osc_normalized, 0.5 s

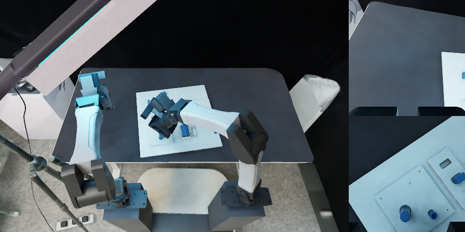R 261 70 84, 23 39 -89, 88 -47 2, 33. L 329 317 197, 70 15 -70, 21 -98 0, 0. Camera -194 41 917, 55 -1 -84, -2 -100 0

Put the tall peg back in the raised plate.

[-0.007, 0.021, -0.088, 0.038, -0.014, -0.155, 0.07, 0.000, 0.000, 0.000, 0.000, 0.000, 0.000, 1.00]
